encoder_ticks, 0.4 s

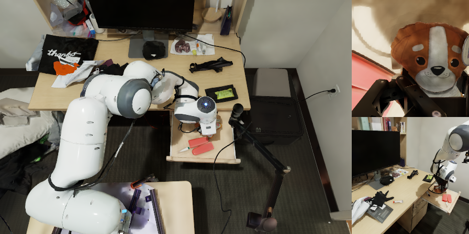R joints -15 56 -27 -107 73 160 35, 429 -460 -19, 18 -16 -97, 72 -66 24, 63. Camera -67 -272 1080, 45 -2 -89, -4 -100 0
1875,2684,1743,833,2882,3873,2451,63

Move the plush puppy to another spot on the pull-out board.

1909,2554,1778,688,2936,3929,2307,23
